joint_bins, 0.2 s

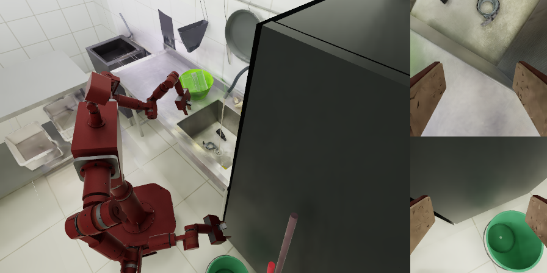R joints 118 -77 -87 -78 18 52 -10, 571 -396 79, 69 1 -72, 4 -100 2, 74. L joints 25 83 -71 -93 -31 125 1, 525 379 306, 21 -13 -97, -53 -85 0, 53. Base. Camera 361 -738 1360, 16 62 -77, 97 -25 0

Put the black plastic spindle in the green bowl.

128 128 128 128 128 128 128 255 128 128 128 128 128 128 128 175 136 126 124
